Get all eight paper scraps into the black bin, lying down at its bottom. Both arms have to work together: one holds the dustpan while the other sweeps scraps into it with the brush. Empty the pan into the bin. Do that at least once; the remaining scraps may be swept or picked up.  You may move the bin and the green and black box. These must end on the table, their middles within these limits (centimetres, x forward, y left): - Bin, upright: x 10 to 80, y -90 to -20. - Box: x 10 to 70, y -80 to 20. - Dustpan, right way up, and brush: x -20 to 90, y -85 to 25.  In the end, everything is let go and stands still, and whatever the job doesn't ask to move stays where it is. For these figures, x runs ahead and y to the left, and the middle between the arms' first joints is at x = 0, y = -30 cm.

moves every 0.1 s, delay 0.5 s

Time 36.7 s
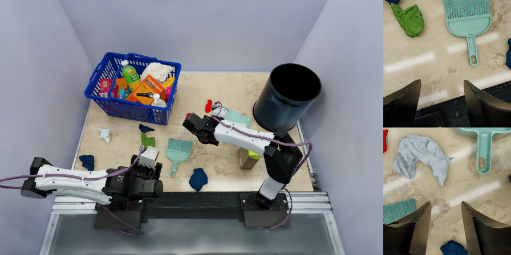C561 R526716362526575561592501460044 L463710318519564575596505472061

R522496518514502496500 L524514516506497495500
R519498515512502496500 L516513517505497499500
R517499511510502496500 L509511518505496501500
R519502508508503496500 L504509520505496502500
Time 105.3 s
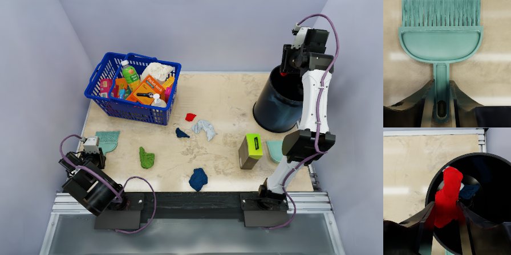C561 R600660411504563577600497498032 L396741344499562579600500502021

R513517498498496501500
R511516498498497501500
R508513498498497501500
R506512499
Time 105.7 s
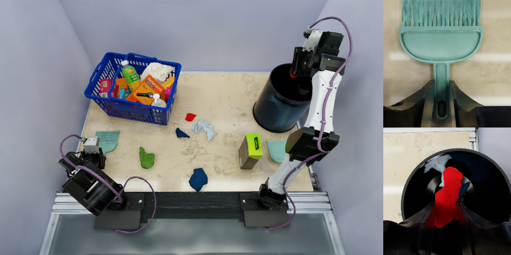C561 R610662410504564577600497497032 L396741344499562579600500502021

R504512499499498501500
R504511499
R505511499
R504509499499498501500
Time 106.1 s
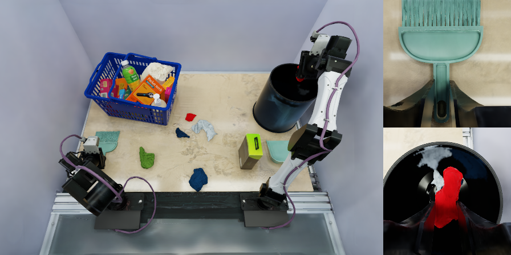C561 R617666410504566575600497497032 L396741344499562579600500502021

R503508499
R503511499498498501500
R501510499
R499508499
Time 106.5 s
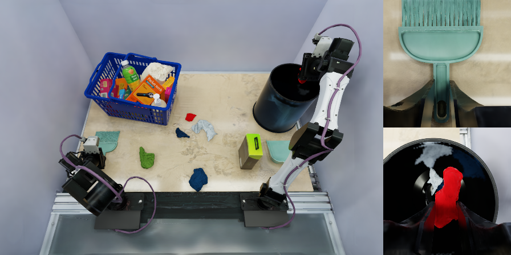C561 R620669409505567574600497497032 L396741344499562579600500502021

R497506499
R496505499
R496505499
R496505499
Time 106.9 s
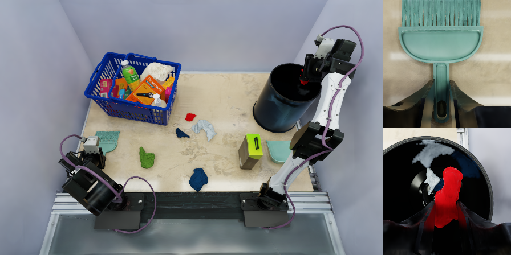C561 R623670409505567574600497496032 L396741344499562579600500502021

R497503499
hold
R499498500
R499497500
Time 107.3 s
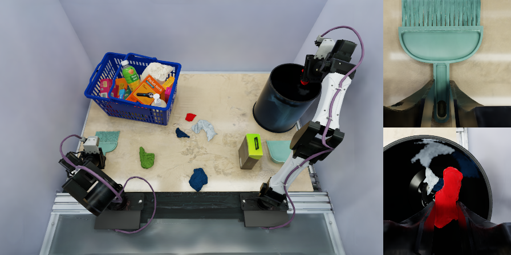C561 R623671409505567574600497496032 L396741344499562579600500502021

R500498500
R500498499
R500498499
R500498499
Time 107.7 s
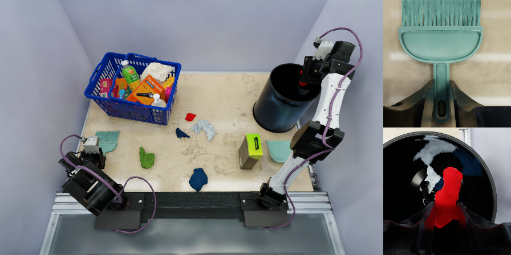C561 R623673409503568573600498498032 L396741344499562579600500502021

R500498499
R500498499
R500498499
R500498499500500500540 L500500499499500499535
R500498499500500500540 L501501499499500499535
R497498497499501501540 L504500497498500497532
R494497495499501501519 L508498496498501495500
R482492490497501502514 L510487495497501494500
R470486484496501503506 L510474496498501495500
R459481479495501503500 L506467499500501497500
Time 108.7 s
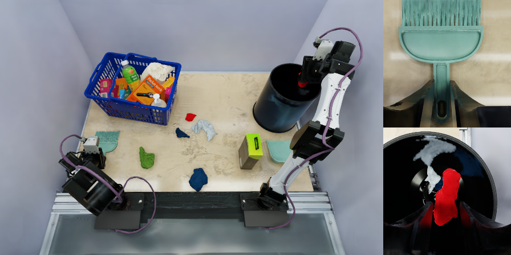C561 R623673409503568573600498498055 L396741344498562578600500502037

R451476477496501503500 L503466502
R451474476496502503500 L503472502500502498500
R453479476496503502500 L505480501500502498500
R455484476496503502500 L503483502
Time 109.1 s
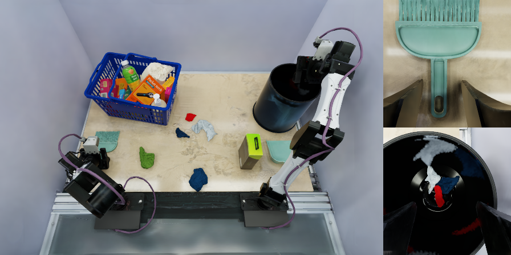C561 R622673409503569573600498498087 L397740342500565576600497503055

R455488477495503501500 L501485503
R454494476495503501500 L500485504
R455501476493504501500 L499484505
R456506476492504500500 L500484505502502502500
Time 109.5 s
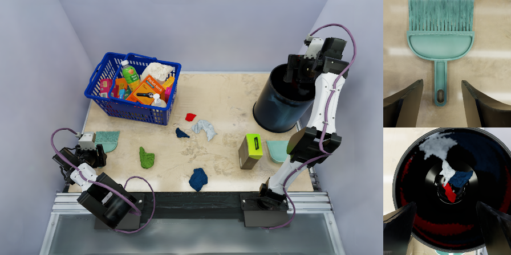C561 R608667404499570571600500501087 L397730342499565576600498503055

R471506482493505500500 L500486505503502502500
R472508482494505500500 L500486505502502502500
R471510481494505499500 L500486506503502501500
R463511479494504499500 L500485506502502501500
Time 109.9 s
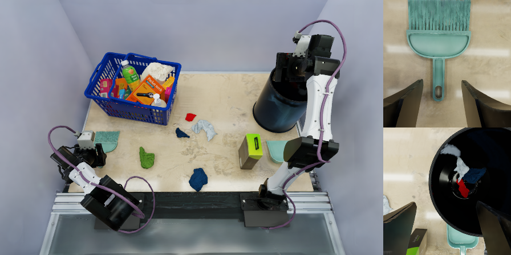C561 R594661400497570571600501504087 L398728341500566575600496504055

R469506483496503499500 L500486507503502501500
R471507483496504499500 L500486506503502501500
R473510482495505498500 L501486506503502501500
R466513480494504498500 L501484506503502501500
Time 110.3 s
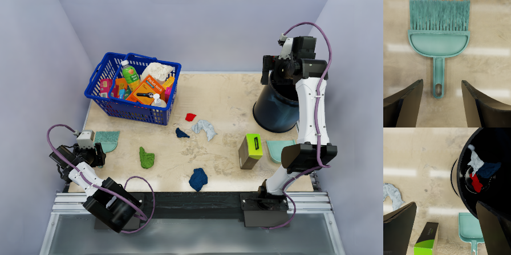C561 R582662396496573568600502505087 L398726341499567574600497504055

R471511483495503498500 L500485507503502502500
R473512483495504498500 L500485507503502501500
R474513482495505498500 L501486506503502501500
R468515479495504498500 L501485506503502501500
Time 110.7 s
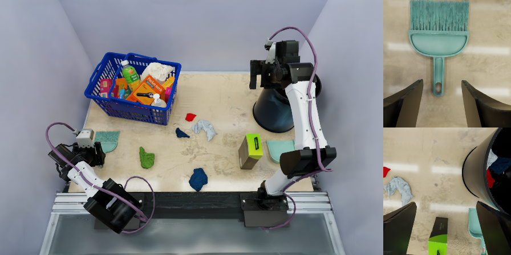C561 R571664392494574566600501507087 L398724341499568573600497504055

R473512482496503498500 L501486506503502501500
R475512482496504498500 L501485506503502501500
R475512483497505497500 L501485506503502501500
R469515481496504497500 L501484506503502501500
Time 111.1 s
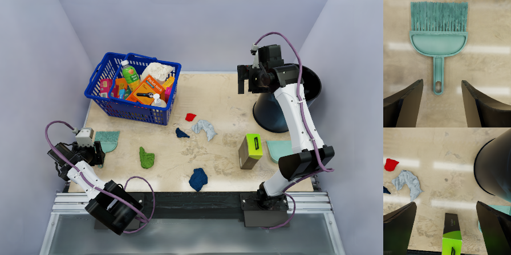C561 R559667388493577564600501509087 L398722340499568573600497504055

R474514483497503497500 L501486507503502501500
R475516484497504497500 L501486506503502501500
R476519486496505496500 L501486506503502500500
R469521485496504496500 L501485506503502500500
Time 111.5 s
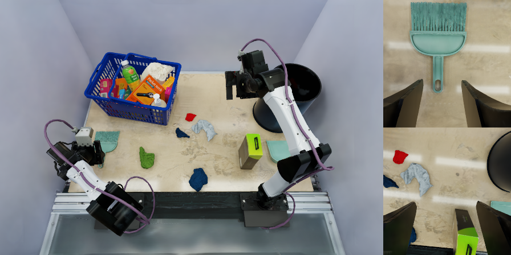C561 R549671384492579561599502511087 L398720340499569572600497504055

R473518488497503496500 L501485507503502501500
R474523489496504495500 L501486506503502501500
R474525489496504495500 L502486506503502501500
R468527486496503495500 L501484505503501501500
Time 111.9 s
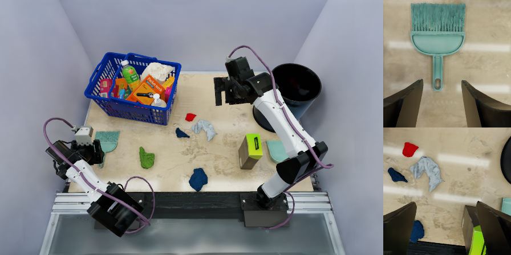C561 R538674379490580559599502513087 L399719340499570572600498504055

R474524488497503495500 L501485506503501501500
R474524489498504495500 L501485506503502501500
R474523490499504495500 L501486506503502500500
R467525487499503495500 L501485506503502500500
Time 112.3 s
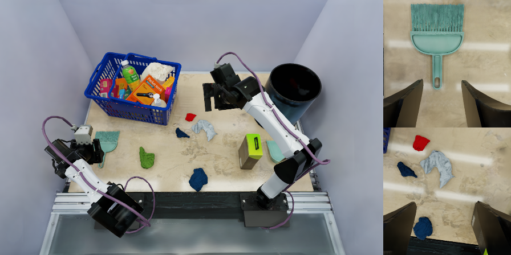C561 R528677374489581558599502516087 L399717340499570571600497503055

R473522490499503496500 L501487506503502500500
R473522491499503496500 L501487506503502501500
R472520492500504497500 L502487506503502501500
R466521489501503497500 L502485506503502501500
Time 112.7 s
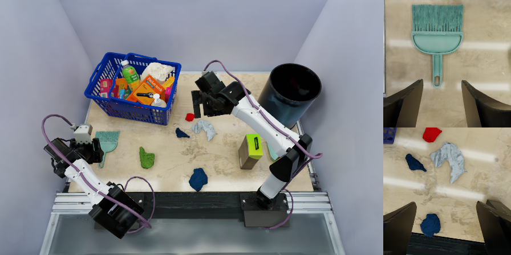C561 R518682369489583555598502518087 L399715339499571571600498503055

R470517491501502497500 L501485506503502501500
R470514491502503498500 L501485506503501501500
R470513493503503498500 L501486506503501500500
R465515490503503498500 L502485506503501500500
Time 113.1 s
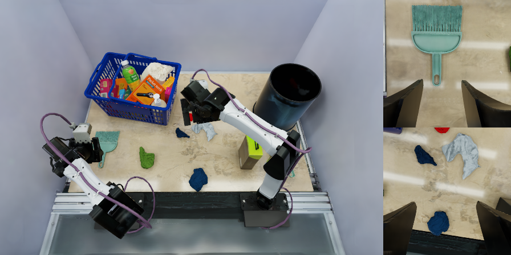C561 R509688365489585551598501520087 L400713339499571570600498503055

R470515491503502498500 L501486506503501500500
R471517490502502497500 L501486506503502500500
R471516491503503498500 L502486505503502500500
R465518489503502498500 L502485505503502501500
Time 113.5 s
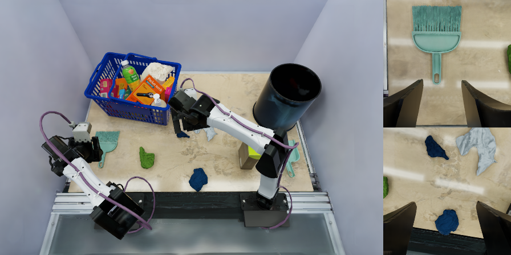C561 R500695360489587549598500522087 L400711339499572569600498503055

R472516489503502497500 L502487506503502501500
R472518488503502497500 L502487506503502501500
R472517490503502498500 L502486506503502501500
R467518488503502498500 L501484506503501501500
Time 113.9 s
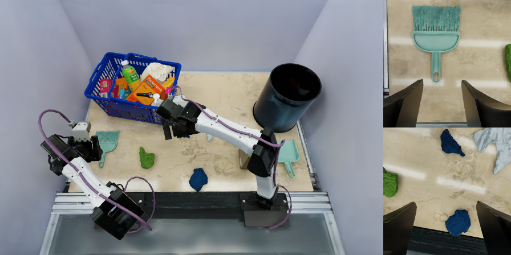C561 R490699355488587548597500524087 L400709339499572569600498504055

R474516490503502498500 L501485506504501501500
R473519488503502498500 L501486506503501500500
R474520487503501498500 L502486505503501500500
R467520487504501499500 L502485505503501500500
